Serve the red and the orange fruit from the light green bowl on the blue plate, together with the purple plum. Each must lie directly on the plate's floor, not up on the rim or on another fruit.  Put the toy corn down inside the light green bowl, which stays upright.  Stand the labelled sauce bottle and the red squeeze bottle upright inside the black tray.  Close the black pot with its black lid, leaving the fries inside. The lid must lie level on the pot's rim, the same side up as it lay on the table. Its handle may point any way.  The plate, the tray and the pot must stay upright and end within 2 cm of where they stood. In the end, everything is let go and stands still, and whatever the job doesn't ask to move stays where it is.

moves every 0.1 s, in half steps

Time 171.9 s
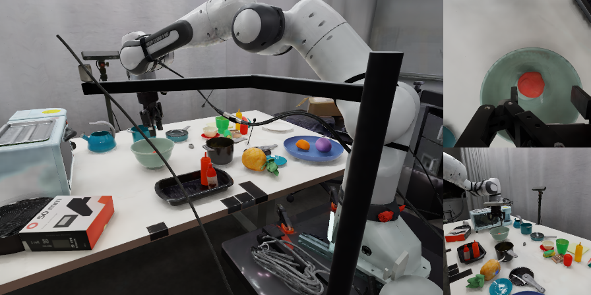C522 R441589498516599496483499402067e528501435

R481516516501490491500
R484516515501490491500
R489516511501492491500
R495516509501492491500
R500514504501494491500
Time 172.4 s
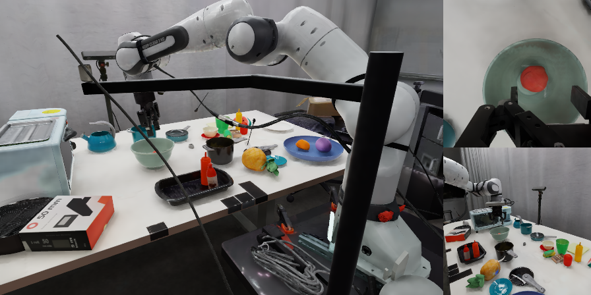C522 R438590500517598497486499401067e525508436

R501514504502494493500
R503512501502496493500
R504512500502496493500
R504510500500496494500
R503508501
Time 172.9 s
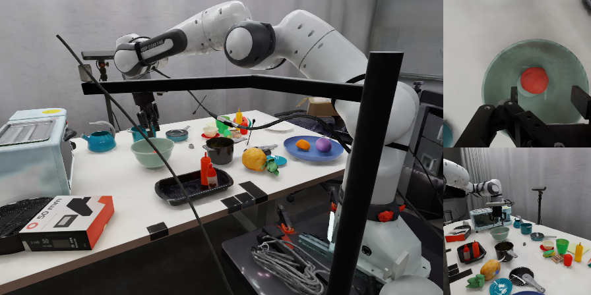C522 R438591500520598497487499401067e524510436

R501504504
hold
hold
hold
hold
